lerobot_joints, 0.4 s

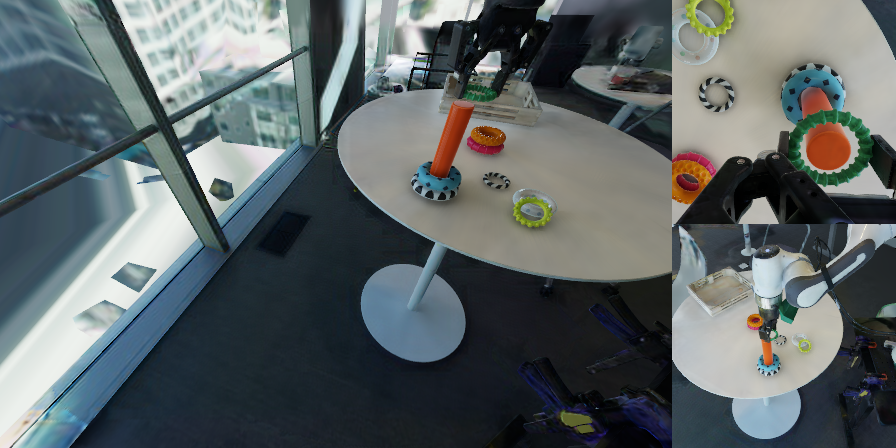R joints -27 17 29 -106 -10 122 30, 627 2 219, 1 0 -100, 40 92 0, 63. Camera 356 454 378, 59 -37 -72, -52 -85 1
{"j1.pos": -26.6, "j2.pos": 17.5, "j3.pos": 29.3, "j4.pos": -106.2, "j5.pos": -9.6, "j6.pos": 122.5, "j7.pos": 29.9, "grip.pos": 71}

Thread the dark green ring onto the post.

{"j1.pos": -26.2, "j2.pos": 18.7, "j3.pos": 29.5, "j4.pos": -105.2, "j5.pos": -11.6, "j6.pos": 122.2, "j7.pos": 32.1, "grip.pos": 26}
